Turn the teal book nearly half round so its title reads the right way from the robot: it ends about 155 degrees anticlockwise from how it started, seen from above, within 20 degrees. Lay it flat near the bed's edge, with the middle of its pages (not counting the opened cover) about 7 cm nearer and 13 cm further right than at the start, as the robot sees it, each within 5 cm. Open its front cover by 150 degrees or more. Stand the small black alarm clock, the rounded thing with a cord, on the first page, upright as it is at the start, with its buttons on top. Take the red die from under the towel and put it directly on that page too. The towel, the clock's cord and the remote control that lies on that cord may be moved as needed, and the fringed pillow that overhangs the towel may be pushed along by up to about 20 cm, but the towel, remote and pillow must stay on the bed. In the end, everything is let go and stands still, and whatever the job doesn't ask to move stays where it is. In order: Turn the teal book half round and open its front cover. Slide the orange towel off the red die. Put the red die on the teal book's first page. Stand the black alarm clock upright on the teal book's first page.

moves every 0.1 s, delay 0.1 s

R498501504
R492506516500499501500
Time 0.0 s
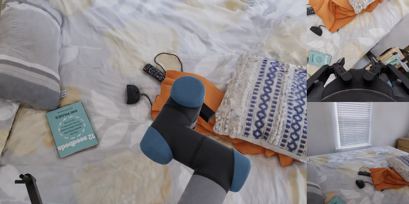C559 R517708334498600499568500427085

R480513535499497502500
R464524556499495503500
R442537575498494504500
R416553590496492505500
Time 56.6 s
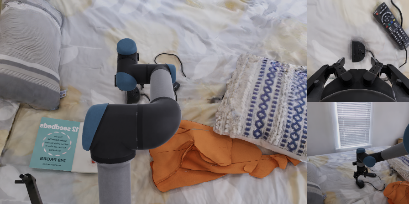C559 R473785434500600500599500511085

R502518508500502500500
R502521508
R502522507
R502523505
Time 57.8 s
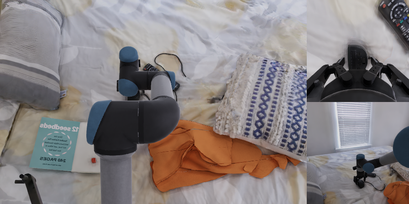C559 R473800437500600500600500509085

R500505499
R500503499500500500460
R500502499500500500460
R500502499500500500460
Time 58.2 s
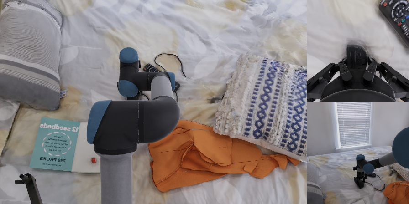C559 R473801437500600500600500508062

R500502499500500500460
R500502499
R500502499
R500502498
R500501498
R500498498
R500495498
R500491498
R500487498
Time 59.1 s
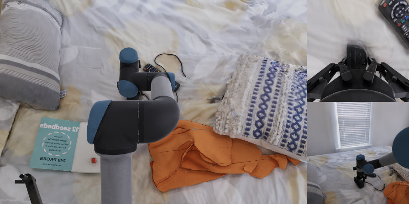C559 R473801437500600500600500508062

R500481499
R500476500
R500472501
R500470501
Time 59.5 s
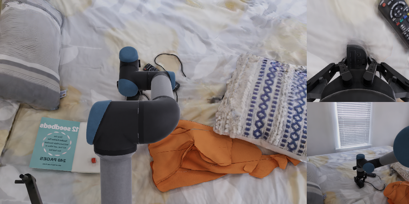C559 R473800436500600499600500508062

R500468502
R500467503
R500468503
R500468503
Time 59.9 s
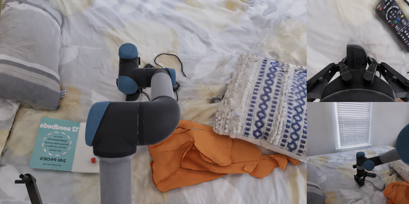C559 R473794436500600499600500508062

R500469503
R500474504
R500480504
R500484504
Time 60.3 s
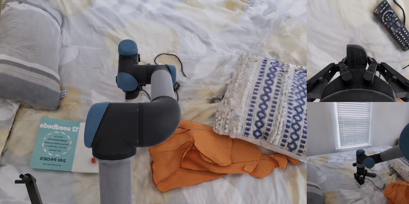C559 R473789435500600499600500508062

R500488504
R500489504
R500490503
R500491503
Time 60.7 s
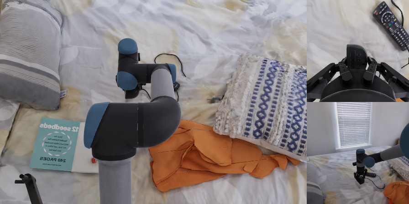C559 R473787436500600499600500508062

R500493502
R500496502
hold
hold
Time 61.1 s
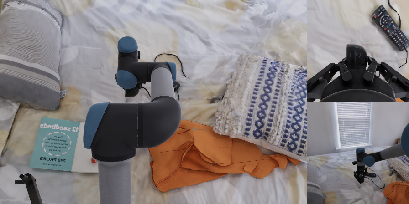C559 R473785436500600500600500508062

hold
R500502499
R500502499
R500502499
R500502499
R500502499
R500502499
R500502499
R494502493500498500490
R478501478500493500490
R456500454500485500490
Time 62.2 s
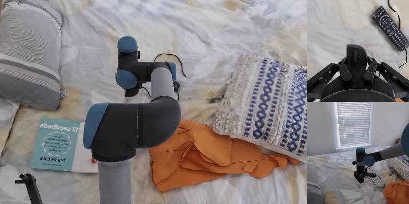C559 R473785436500600500600500509062

R433497426500477500490
R417496398500469500490
R431496413501474500490
R429496396501471500490
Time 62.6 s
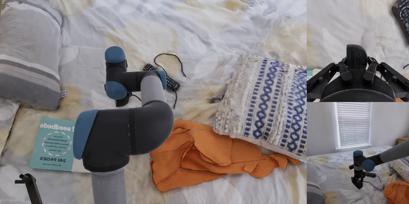C559 R459785421500600499597500525062

R433496386501469500490
R449497407501476500490
R453497401501475500490
R461498407501477500490
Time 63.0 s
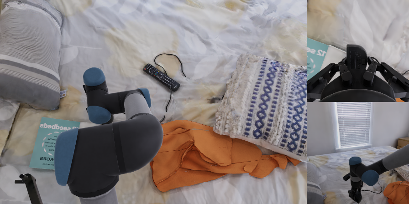C559 R444785396500600500588500547062

R470498421501480500490
R479498443500486500490
R488498465500491500490
R494498481500495500490
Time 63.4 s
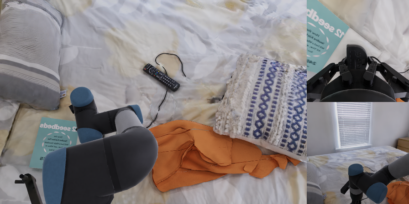C559 R437785378500600500580500560062

R497498491
R498498496
R499498499
R499498500
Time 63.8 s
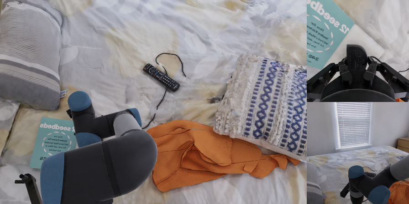C559 R436785373500600499578500563062

hold
hold
hold
hold
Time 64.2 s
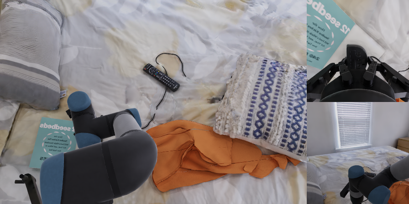C559 R435785373500600500578500563062

hold
R500505500
R500510500
R500513500
R500516500
R500517499
R500516499
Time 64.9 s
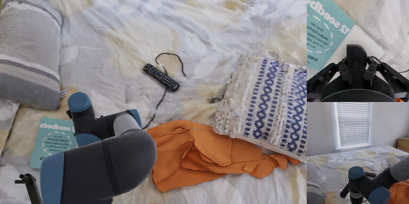C559 R435786374500600500578500563062

R501513499500500500523
R501510498500500500523
R501507498500500500523
R501506498499500500523
